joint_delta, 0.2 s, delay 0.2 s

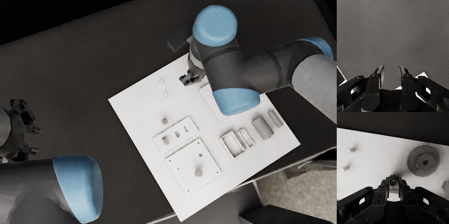R joints -181 -68 113 -135 -90 -22, 542 -119 46, 1 1 -100, 37 -93 0, 14. L joints -193 -93 111 -108 -90 -81, 469 280 224, 0 0 -100, 93 -37 0, 28. Camera 317 44 833, 19 -7 -98, -32 -95 0

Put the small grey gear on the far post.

R542464511443524540486 L500500500500500500499
